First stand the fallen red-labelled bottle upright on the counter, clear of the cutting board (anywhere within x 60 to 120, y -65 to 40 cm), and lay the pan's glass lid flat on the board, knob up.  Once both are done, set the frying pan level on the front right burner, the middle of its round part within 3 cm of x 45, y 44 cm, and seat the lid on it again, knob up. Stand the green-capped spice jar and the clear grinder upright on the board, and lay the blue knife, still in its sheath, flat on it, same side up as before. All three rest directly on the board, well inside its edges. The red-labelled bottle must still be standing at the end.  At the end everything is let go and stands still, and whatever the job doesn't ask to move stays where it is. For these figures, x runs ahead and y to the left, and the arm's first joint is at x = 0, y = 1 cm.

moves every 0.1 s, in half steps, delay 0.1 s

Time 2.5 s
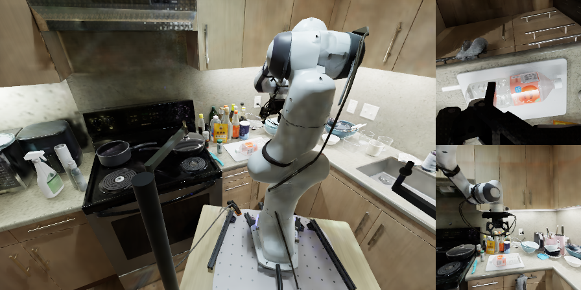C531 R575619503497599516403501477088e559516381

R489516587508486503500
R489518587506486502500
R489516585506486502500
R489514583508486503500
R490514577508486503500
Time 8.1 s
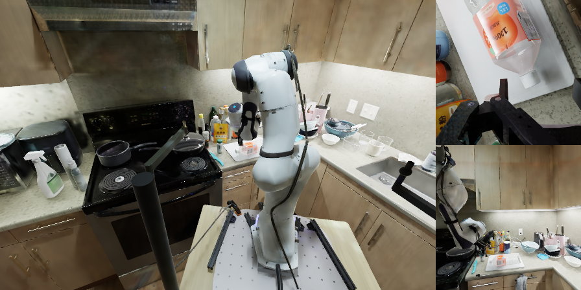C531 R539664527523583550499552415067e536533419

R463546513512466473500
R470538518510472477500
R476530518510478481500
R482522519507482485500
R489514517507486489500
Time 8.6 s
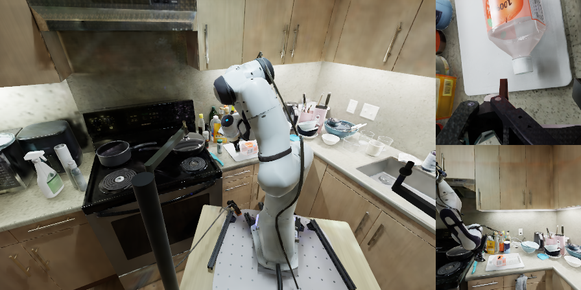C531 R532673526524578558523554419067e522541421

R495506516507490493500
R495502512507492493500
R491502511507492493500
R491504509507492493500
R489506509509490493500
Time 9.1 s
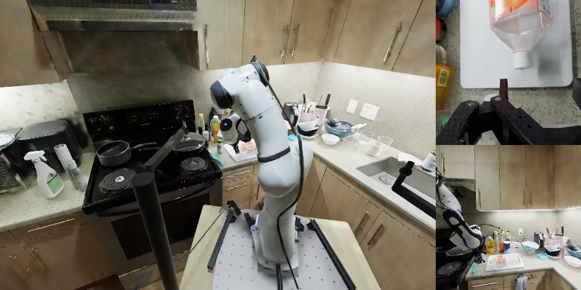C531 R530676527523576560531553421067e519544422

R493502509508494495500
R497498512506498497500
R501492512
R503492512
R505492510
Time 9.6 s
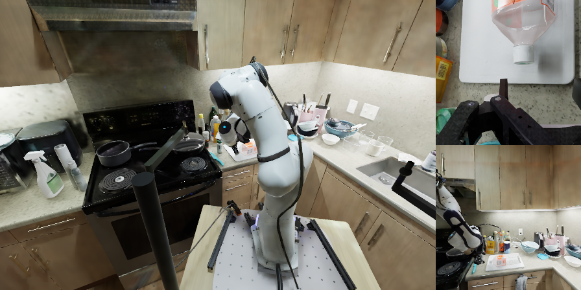C531 R529677527523575562535553423067e519545423

R505492510
R503492508
R503494506
R502496502
hold
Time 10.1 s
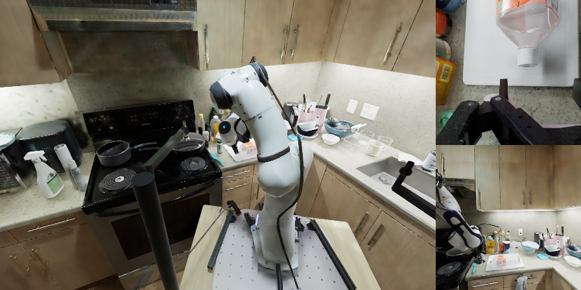C531 R529676528524574563535554423067e519545423

hold
hold
hold
hold
hold
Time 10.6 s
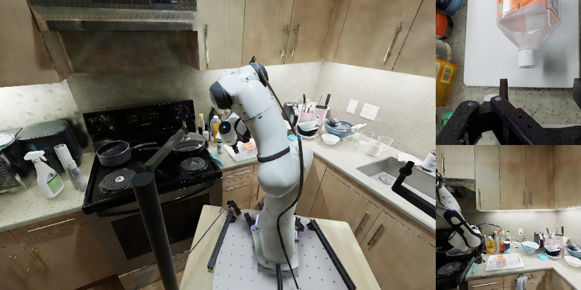C531 R530676528524574563535554424067e519545423

hold
hold
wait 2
R509520513502500502492
R514538529506500502492
R520558548508500505493
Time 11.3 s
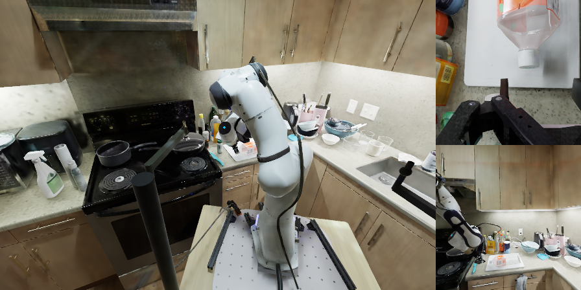C531 R530677529524573564535555425059e519546424

R521570558509502507500
R516566553507502507500
R510558549505502506500
R502550544503500506500
R495534536
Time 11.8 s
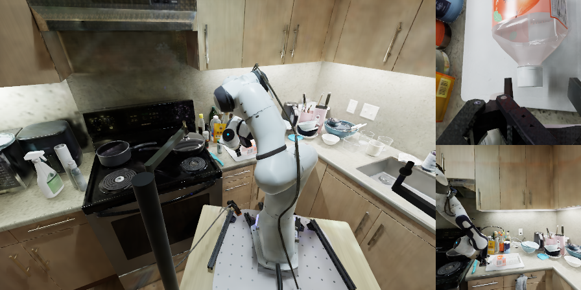C531 R535687536523570568533560427059e523553432

R497530532
R498528530
R500526528
R498524520
R499522518
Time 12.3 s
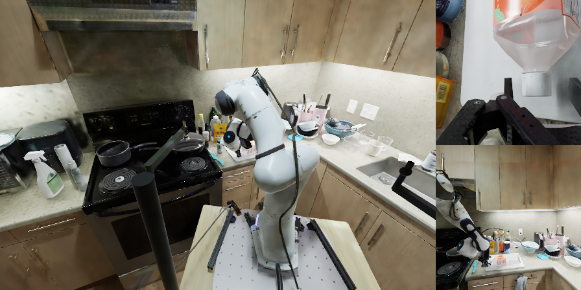C531 R536691541523569569533561428059e524558436

R499522516
R499522516
R499522518
R499522516
R497518512
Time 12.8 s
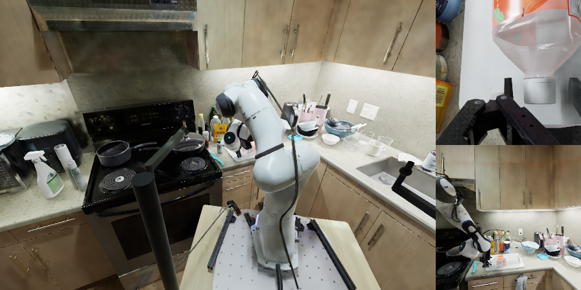C531 R537693543523569569533561428059e524561438

R495514508
R496512506
R494510503
R494508501496500504460
R496508502496500504460
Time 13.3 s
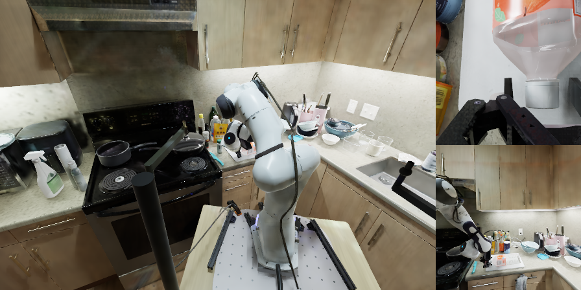C531 R536694544523569569533561428056e525562439

R496508500496500504460
R498506498496500502460
R500504498496500500465
R498504496498500500469
R498504496498500500469
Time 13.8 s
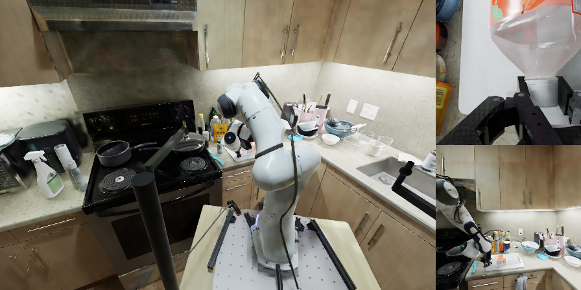C531 R536694545522570568532561427033e526562440

R498504496498500500469
R498504496
R498504496
R500504496
R500504496
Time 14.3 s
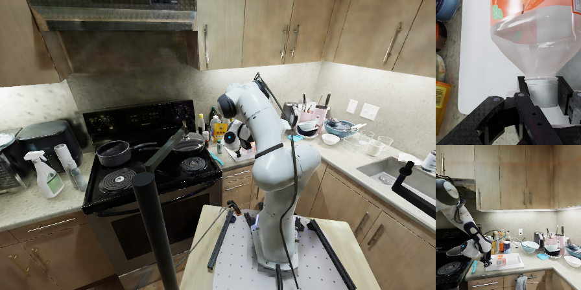C531 R536694545522570568532560427033e526562439

R500502498
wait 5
R501478492
R499452486
R504420494504504504490
R512388503507508509490
R526374530512518519490
R538370553516526525490
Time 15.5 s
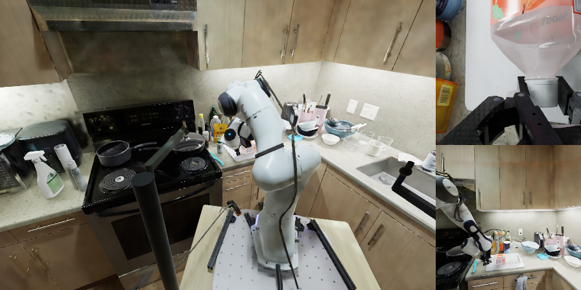C531 R535687546520571568527562427033e529559439

R550380570519532532490
R553390583521532536490
R551400590521534538490
R544406594523534540490
R545408592523534542490
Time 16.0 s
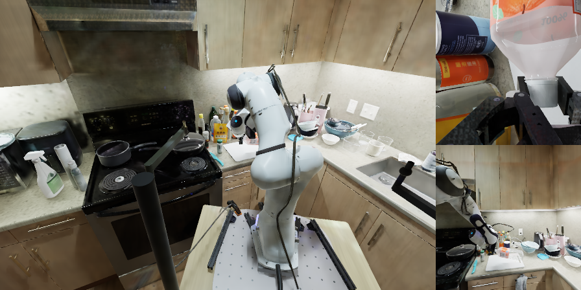C531 R545671560519569570499572430033e538554439

R547410590523534542490
R557412585523534542490
R565414582523534540490
R570416578523536540490
R572420576521536540490
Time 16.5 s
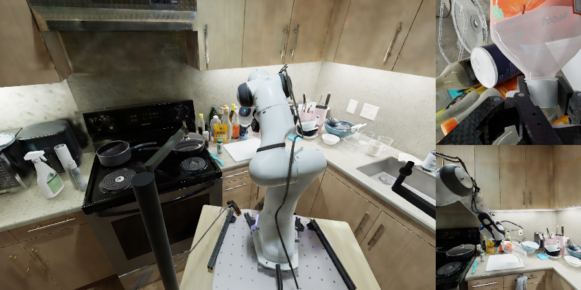C531 R556656574517565574466575442033e548555442

R574422574521534540490
R576426571521534538490
R579434563519530534490
R580438555519528532490
R563454541514522523490
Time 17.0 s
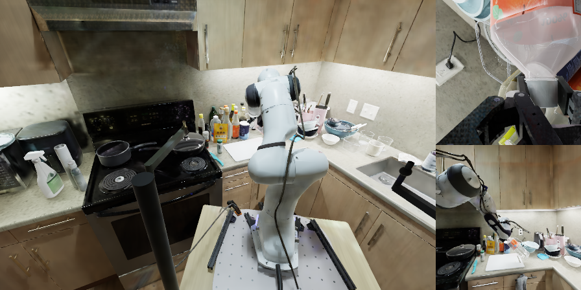C531 R571644584517561578437567461033e557556443

R563456535514522523490
R566456532514524525490
R556462525512520521490
R566460524514522523490
R572458524514524525490
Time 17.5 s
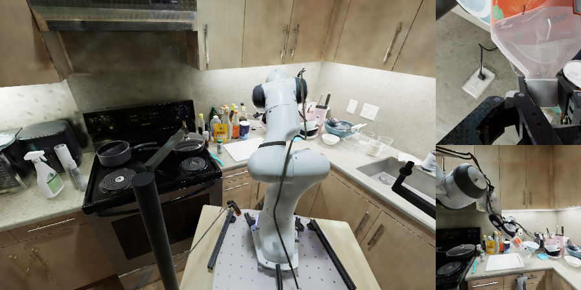C531 R583637589518558580423558475033e564558444

R562464523512522523490
R569464520514524525490
R575466516514526525490
R561472513512522521490
R567474510512524525490
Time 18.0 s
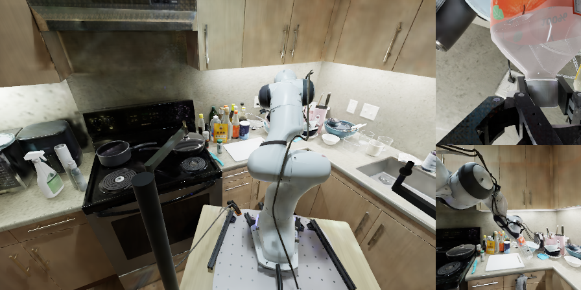C531 R597631591520554581411546491032e571559443

R574476506514526529490
R560482505512524525490
R568484500512524527490
R573486496514526529490
R560488497510524523490
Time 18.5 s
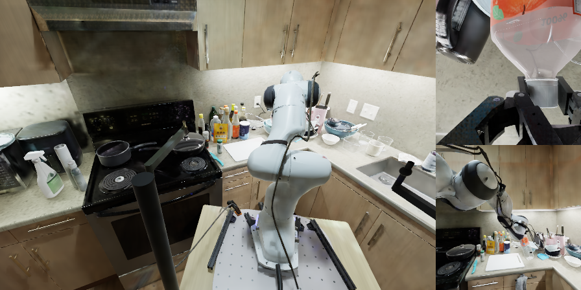C531 R610628591522552582405529507032e576560443

R569490492512524525490
R573490490512526527490
R561490493510524523490
R561492493510522523490
R555492492510522521490
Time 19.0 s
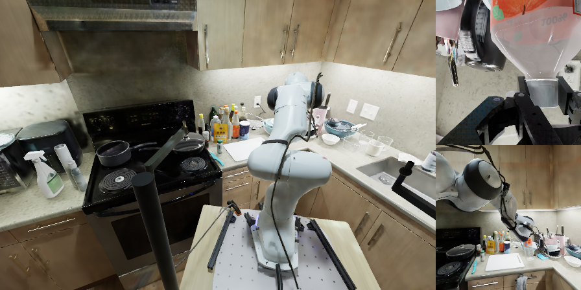C531 R623627588525550583403513521032e579561442

R547492496508520519490
R536506497507516515490
R526514498505512510490
R518518501503510508490
R510516503502508504490
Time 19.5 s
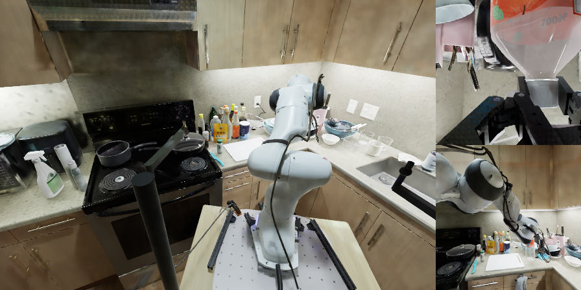C531 R631628586527549583404503529032e581563442

R501512506500506502490
R497510508
R495510508
R497512508
R498514506
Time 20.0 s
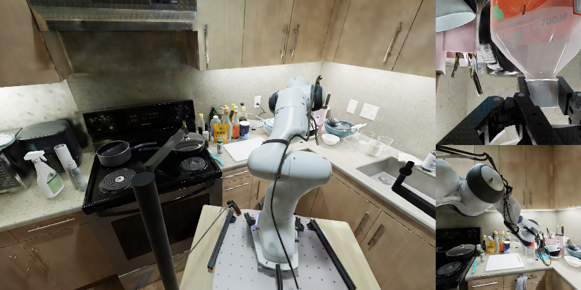C531 R631631586527549583405502530032e581565444

R498510506
R498504506
R498498506
R500496506
R500496506
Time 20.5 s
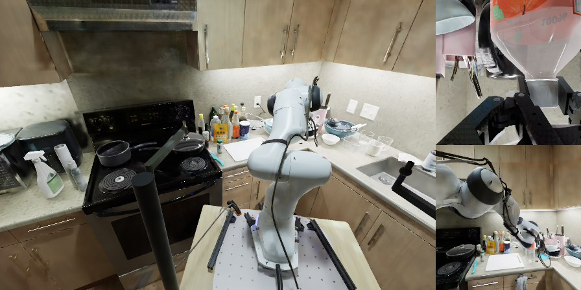C531 R631633586527549583405501530032e580567445

R500496504
hold
hold
R504502500
R506502499
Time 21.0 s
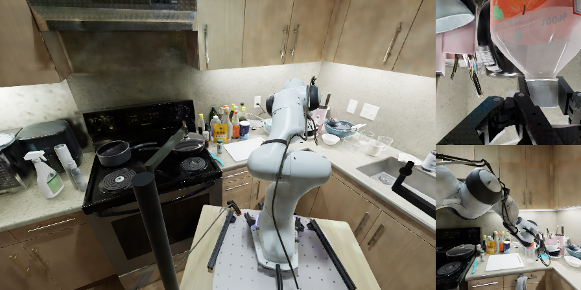C531 R631632587528549583405501531032e579567445

R504502498
hold
hold
hold
hold
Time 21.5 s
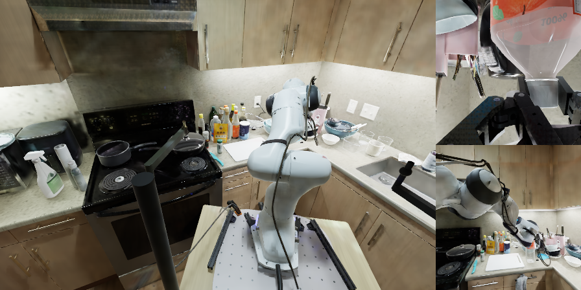C531 R631633587529549582405502532032e579567445

hold
R500500500500500500540
R500500500500500500540
R500500500500500500540
R500500500500500502534
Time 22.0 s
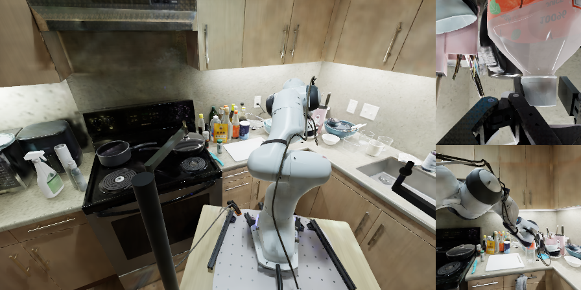C531 R631633587528549582405502531050e579567445

R500502498500500502524
R500502498500500502515
R498500500500500500506
hold
R496500500
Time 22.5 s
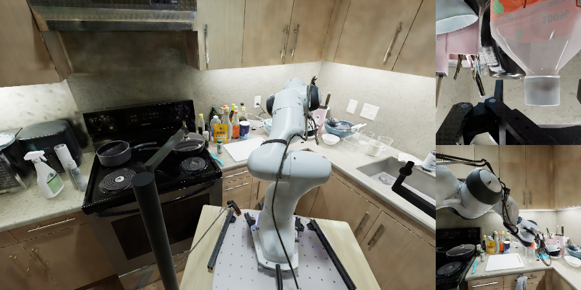C531 R631633587528549582405502532075e579567445

R496500500
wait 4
R496482482
R491466463
R469442435498498502514
R449424408494496503514
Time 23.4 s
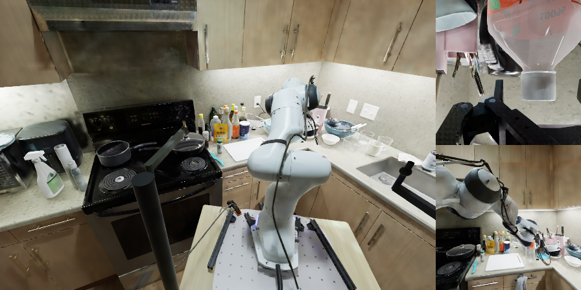C531 R630630586528548583405503531077e577563444

R428436404486494505512
R411456406480492504500
R401478414476488504500
R423492431479492506500
R431500440479492506500e555426420
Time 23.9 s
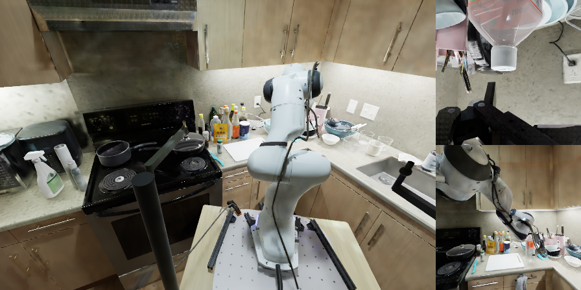C531 R616622576523556580403504525089e574548435

R454498450484494503500
R442502449482490501500
R424504446478486500500
R434504452480488500500
R428504448478488500500
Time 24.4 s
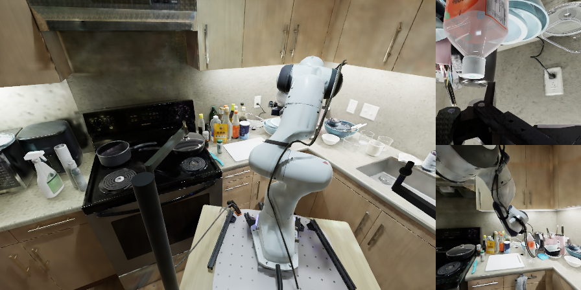C531 R604622572517563576402502520089e583541426

R424506446476486498500
R416508443474486500500
R436506449478488498500
R436504449480488498500
R436504449480488498500
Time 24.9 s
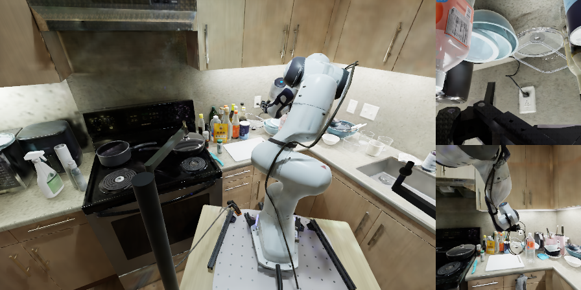C531 R589623567509572569401502511089e585537420

R426506448478486498500
R443502455482490499500
R442502455482488499500
R439502457482488499500
R430504454482486499500e476476480
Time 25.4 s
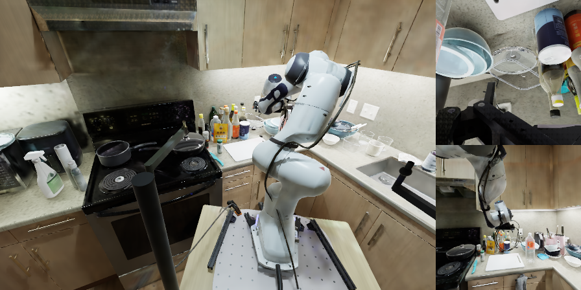C531 R575624562502579561400501503089e585535418

R447502462486490497500e475478482
R443502463486488497500
R439502463486488497500
R427504464486486499500
R446500469490488497500
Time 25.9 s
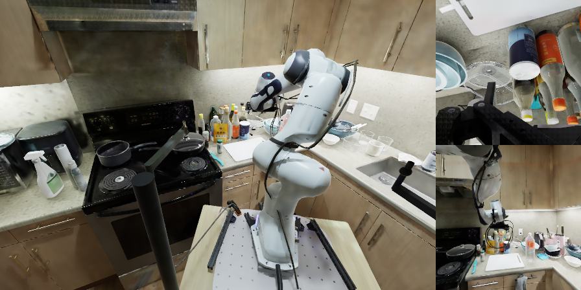C531 R560626558496584554400500494089e583533417

R444502469490488497500
R442504471490486499500
R430508470488484499500
R444504477492488499500e480492498
R439508481492488501500e480494502
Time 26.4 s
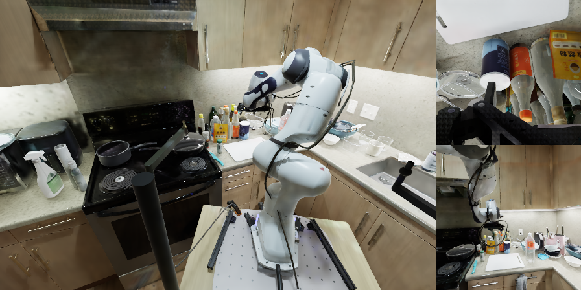C531 R547627554492587549401499486089e581533417

R433510480492486501500
R425512480492484501500
R441508483494486501500
R437510487494486501500
R433512486494484501500
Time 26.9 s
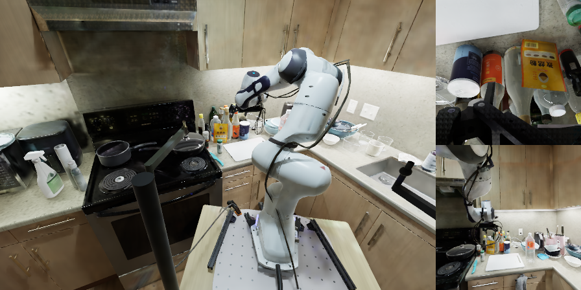C531 R532628551486589544403497476089e578533419

R423514488494482503500
R438510493496486504500
R434510497496486504500
R432510498498486504500
R420510499498482506500
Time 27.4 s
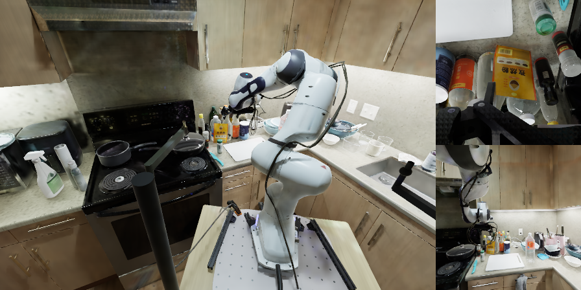C531 R518631547481589540406494467089e577535422

R436506503498486504500
R433506507498486504500
R431508508498484504500
R421510508498482506500
R437508509500486504500
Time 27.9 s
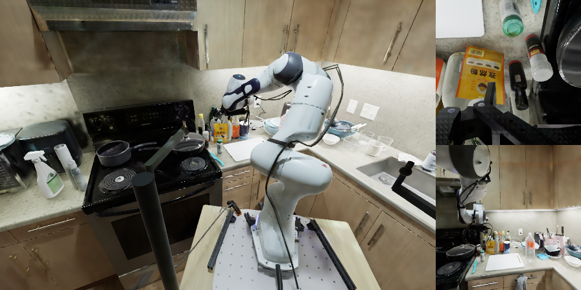C531 R503634544474590536409491458089e574538426

R435510509500484504500e483524531
R431510508500484504500
R421512510500482504500
R439510511500486504500
R437512513500486504500
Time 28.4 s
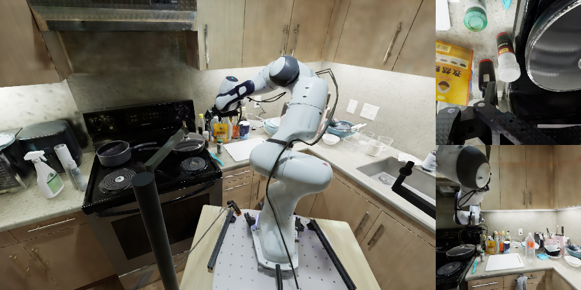C531 R488636542468589533415488449089e572542431

R435514513500486504500
R425518512500484502500
R441516513500486502500
R435516515500486502500
R432516516500484502500
